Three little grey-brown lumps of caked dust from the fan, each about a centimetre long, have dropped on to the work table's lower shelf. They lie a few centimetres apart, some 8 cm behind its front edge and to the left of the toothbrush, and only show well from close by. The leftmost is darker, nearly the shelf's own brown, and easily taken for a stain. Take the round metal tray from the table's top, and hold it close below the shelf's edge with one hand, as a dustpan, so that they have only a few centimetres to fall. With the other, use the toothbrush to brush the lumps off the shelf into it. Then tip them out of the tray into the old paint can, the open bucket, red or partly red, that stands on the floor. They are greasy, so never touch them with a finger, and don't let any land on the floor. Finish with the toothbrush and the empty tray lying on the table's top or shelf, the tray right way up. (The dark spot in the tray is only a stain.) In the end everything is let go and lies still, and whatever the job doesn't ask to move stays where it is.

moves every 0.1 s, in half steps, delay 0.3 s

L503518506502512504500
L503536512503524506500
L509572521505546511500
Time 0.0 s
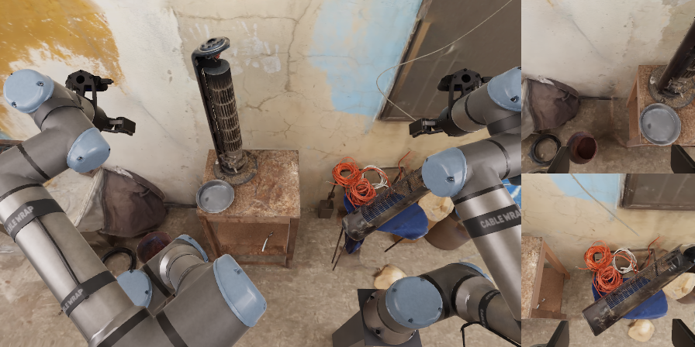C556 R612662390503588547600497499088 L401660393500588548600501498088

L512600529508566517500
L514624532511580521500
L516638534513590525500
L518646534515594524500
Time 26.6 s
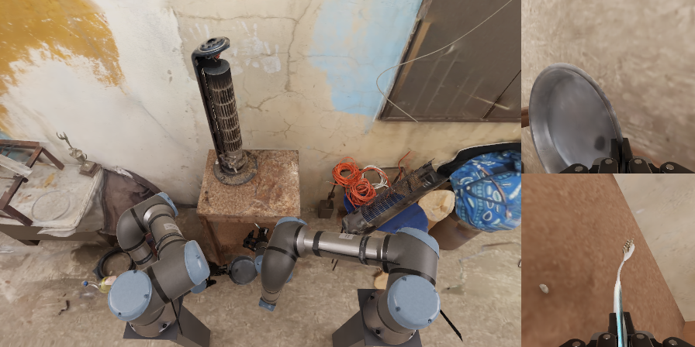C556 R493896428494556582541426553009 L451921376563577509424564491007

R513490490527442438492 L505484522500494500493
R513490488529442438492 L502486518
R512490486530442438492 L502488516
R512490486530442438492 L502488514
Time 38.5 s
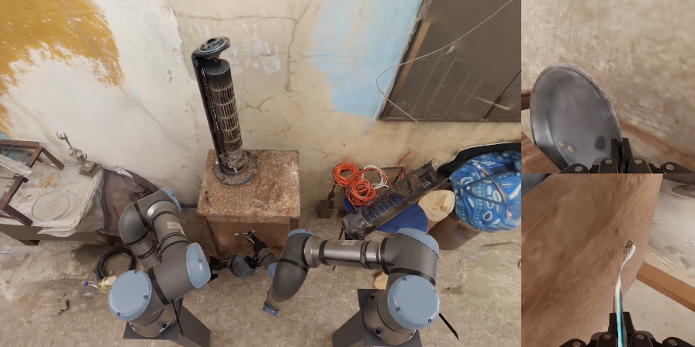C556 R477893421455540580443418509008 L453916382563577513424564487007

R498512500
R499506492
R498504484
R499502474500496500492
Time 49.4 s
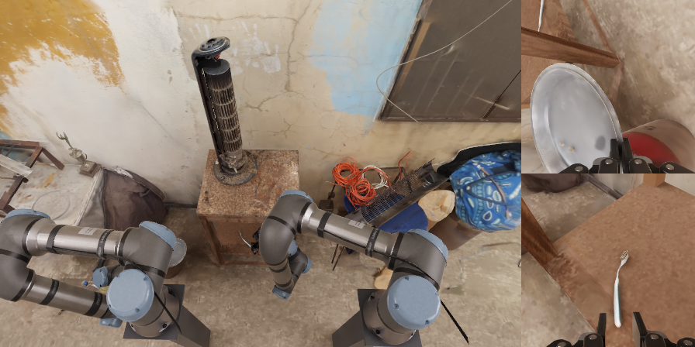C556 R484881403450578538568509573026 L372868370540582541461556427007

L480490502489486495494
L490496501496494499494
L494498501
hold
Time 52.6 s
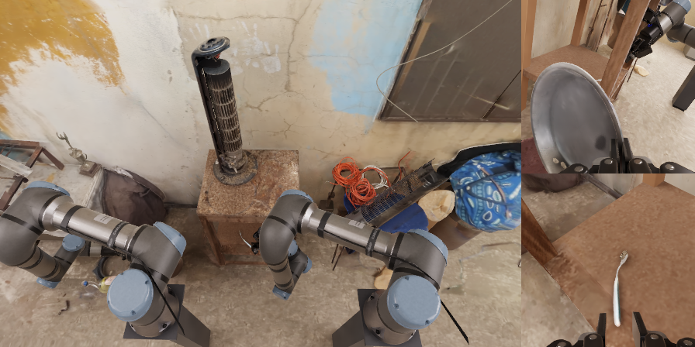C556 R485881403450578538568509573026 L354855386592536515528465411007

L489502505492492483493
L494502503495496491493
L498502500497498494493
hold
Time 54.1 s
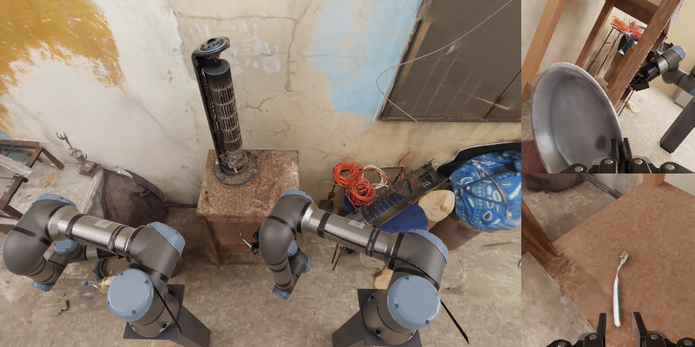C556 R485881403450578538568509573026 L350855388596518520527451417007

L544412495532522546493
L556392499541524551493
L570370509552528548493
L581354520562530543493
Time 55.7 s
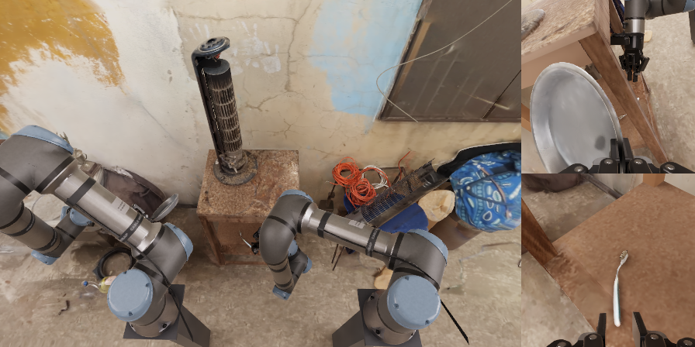C556 R485881403450578538568509573026 L383798396578558522493544411007

L641416500564546544493
L645438502558550545493
L649462518548554546493
L649480534540556547493
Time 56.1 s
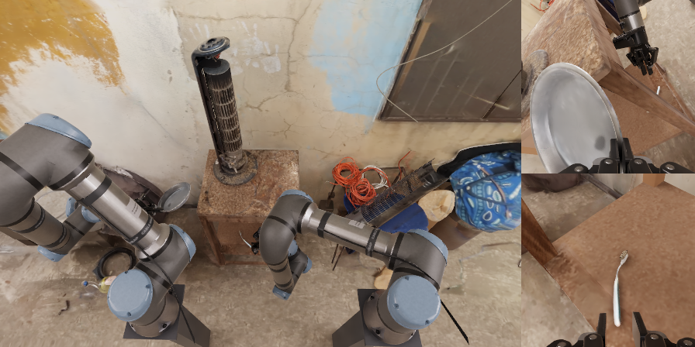C556 R485881403450578538568509573026 L397782399572563529471566431007

L639502545532552544493
L628520553525546539493
L605538547518534530493
L584552540513524523493
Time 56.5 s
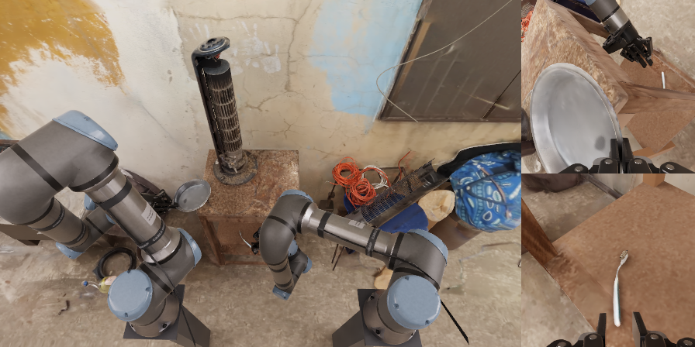C556 R485881403450578538568509573026 L415777400566570528445570454007

L558550529510516513493
L539544519507510509493
L524538511505506505493
L515532506
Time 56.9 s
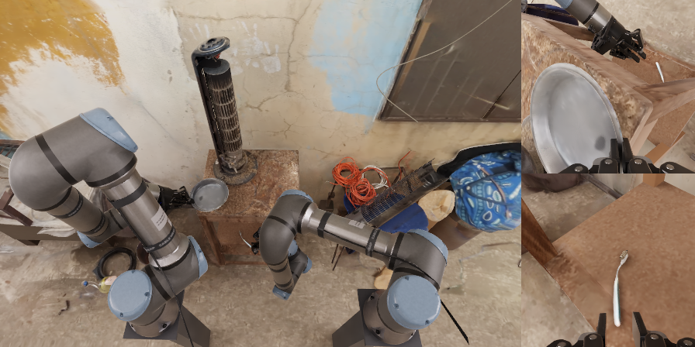C556 R485881403450578538568509573026 L428780406560576524430565470007

L509524505
L504516503
L502508502
L502504502
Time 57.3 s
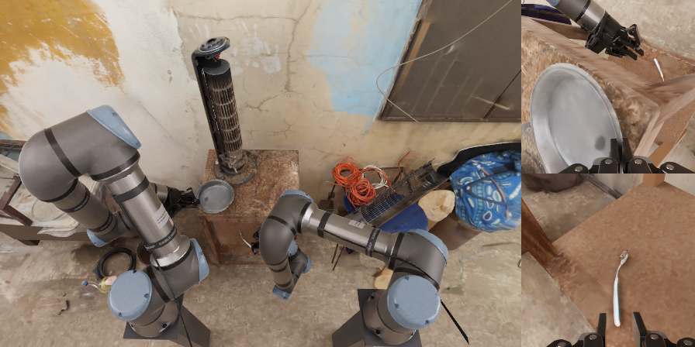C556 R485881403450578538568509573026 L432786408558577524427563474007

hold
hold
hold
hold
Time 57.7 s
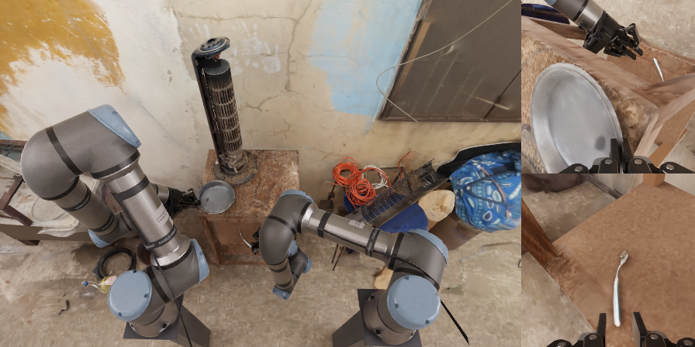C556 R485881403450578538568509573026 L432787408558577524427563474007

hold
L500500500500500500514
L498498500500500500508
L489486495500500500512
L481476492500500500512
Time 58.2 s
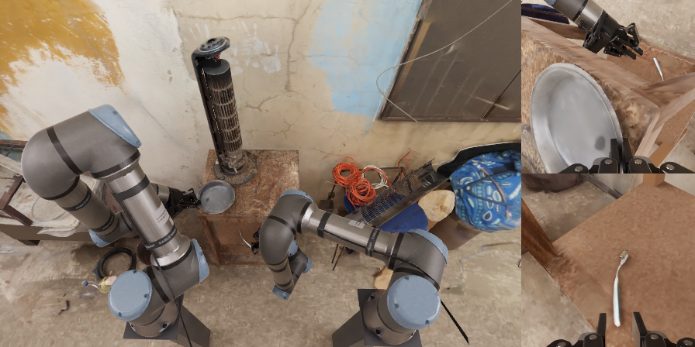C556 R485881403450578538568509573026 L432787408558578524427563474007

L466456486500500500516
L455442481500500500510
L442426475500500498522
L434412470500500498521
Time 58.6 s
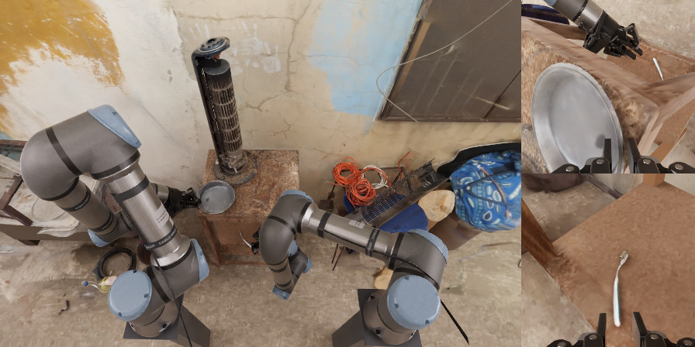C556 R485881403450578538568509573026 L431785408558578524427563474017

L438416471500500500522
L442424475500500500518
L460446483500500500511
L474464489500500500506
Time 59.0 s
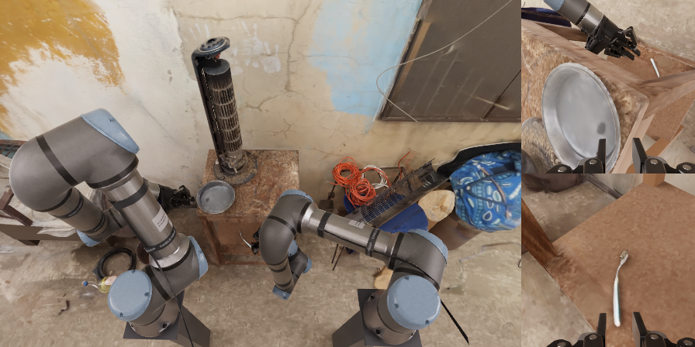C556 R485881403450578538568509573026 L425777405559577524427563474030

L485480494
L492490497
L496494499
L496498499
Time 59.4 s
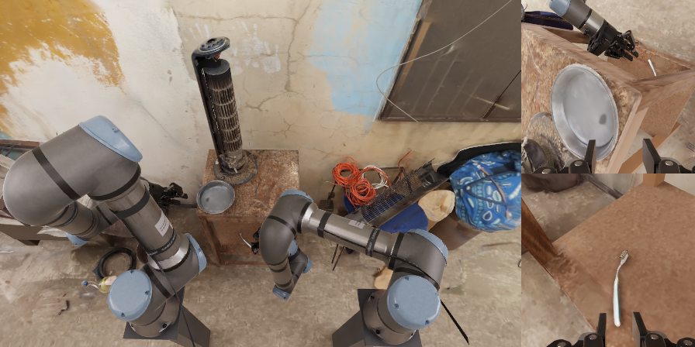C556 R485881403450578538568509573026 L420770403559577524427563474045

L498498500
hold
hold
hold
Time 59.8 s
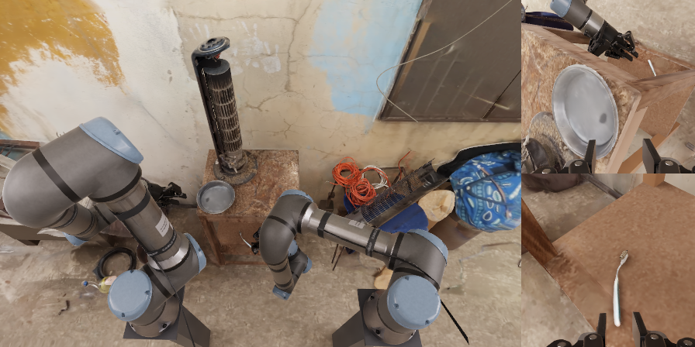C556 R485881403450578538568509573026 L419769402559577524427563474045

hold
hold
hold
hold
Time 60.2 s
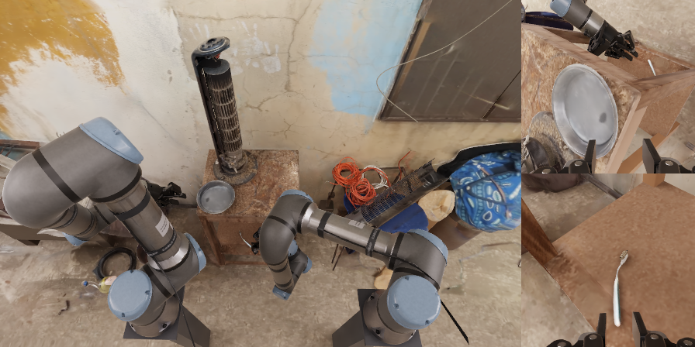C556 R485881403450578538568509573026 L419769402559577524427563474045

hold
hold
hold
hold
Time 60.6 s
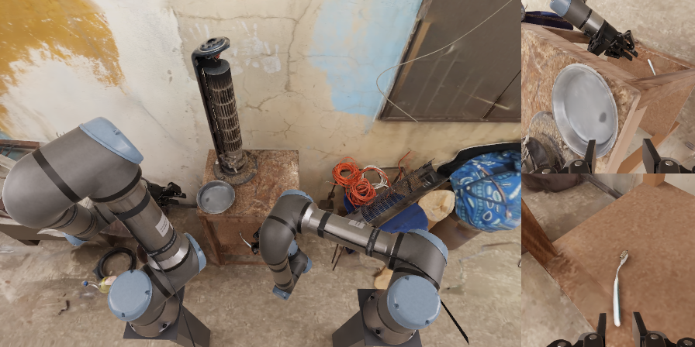C556 R485881403450578538568509573026 L419769403558577524427563474045

hold
hold
hold
hold
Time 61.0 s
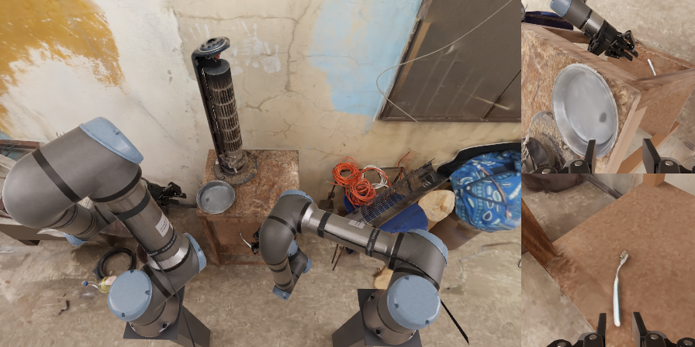C556 R485881403450578538568509573026 L419769403559577524427563474045

done
